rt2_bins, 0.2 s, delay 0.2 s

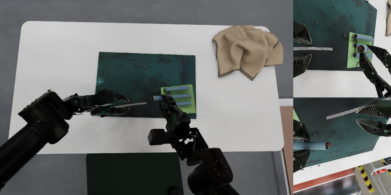R 428 -153 85, 78 21 -59, 63 -29 72, 17. L 424 -5 40, 3 -70 -71, -100 -5 0, 21. Camera 308 -34 850, 17 -7 -98, -10 -99 5

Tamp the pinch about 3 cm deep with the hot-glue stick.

0 128 128 128 128 128 128 226 128 125 122 127 126 126 194
